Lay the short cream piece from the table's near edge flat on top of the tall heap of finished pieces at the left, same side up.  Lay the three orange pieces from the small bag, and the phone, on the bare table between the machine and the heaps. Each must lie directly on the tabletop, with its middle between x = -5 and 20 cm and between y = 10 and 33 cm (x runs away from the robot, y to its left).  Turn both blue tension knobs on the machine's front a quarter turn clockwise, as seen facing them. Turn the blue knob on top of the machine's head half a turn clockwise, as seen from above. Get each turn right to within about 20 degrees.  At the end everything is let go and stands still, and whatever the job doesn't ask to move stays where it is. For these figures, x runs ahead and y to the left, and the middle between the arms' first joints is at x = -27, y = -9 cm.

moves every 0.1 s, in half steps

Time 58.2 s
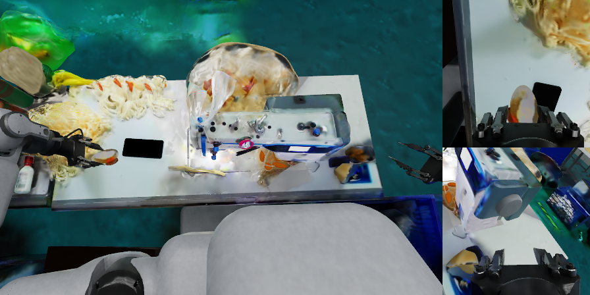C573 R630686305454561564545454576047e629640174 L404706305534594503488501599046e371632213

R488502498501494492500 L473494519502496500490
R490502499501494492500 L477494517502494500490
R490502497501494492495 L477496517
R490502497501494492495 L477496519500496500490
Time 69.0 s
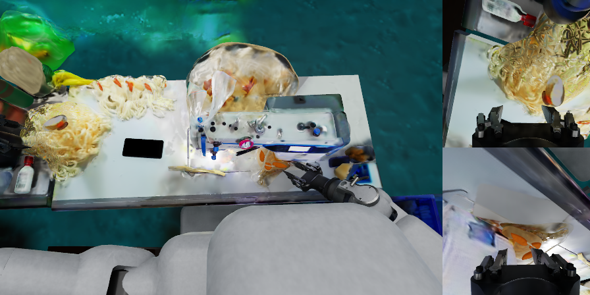C573 R558724300450571550428498431038e641631194 L354687315532594512463500593064e383588239

R494504501503494496500
R498504500
hold
hold
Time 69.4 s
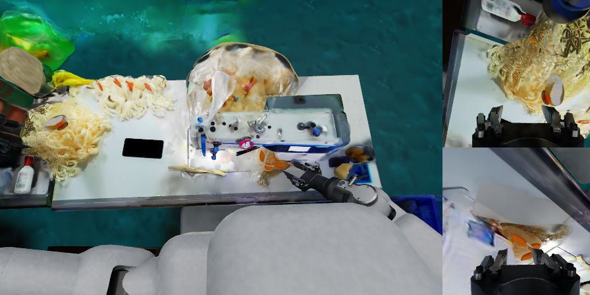C573 R558724300450571550429499430038e641631196 L354687315532594513463500593064e384588239

hold
R489522509
R480538515
R486530510
R493522507
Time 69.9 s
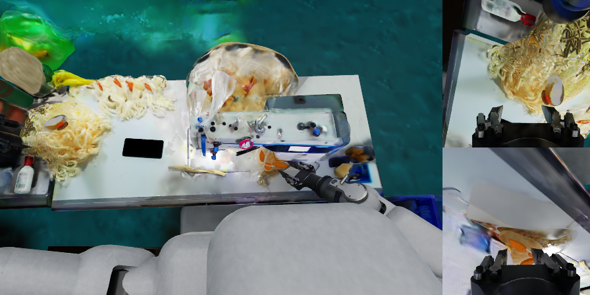C573 R555729302450571550429500429038e644632204 L354687315532594513463500593064e384588239

R494524511
R495516505500500500472
R502506502500500500472
R500502498500500500481
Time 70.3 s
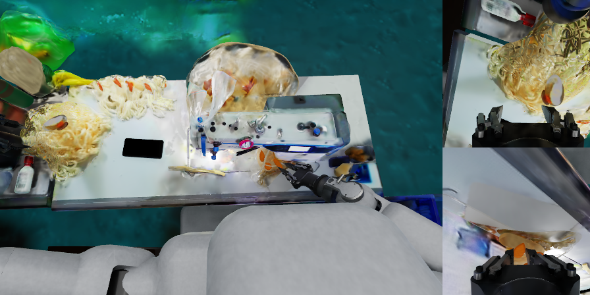C573 R554732304450571550429500429019e645632210 L354687315532594513463500593064e384588239

R502502498500500500492
R502502498500500500492
R502502500498500500492
R501476492
